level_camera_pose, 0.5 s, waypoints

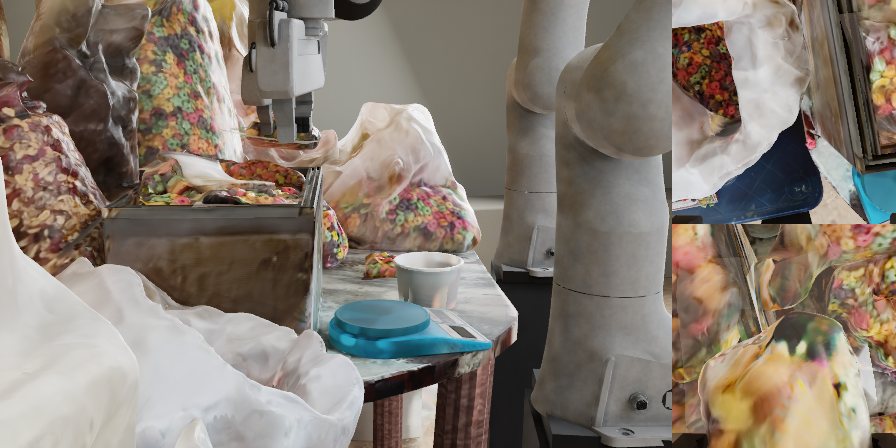R -92 107 1259, 0 100 0, 30 0 95, 67. L -43 75 852, 2 100 1, 13 -1 99, 78. Camera 386, 0 21 98, 100 0 0
R477527565500600500530500595067 L489519463502600501513499599078

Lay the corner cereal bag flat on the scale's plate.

R510529541500600499517501598065
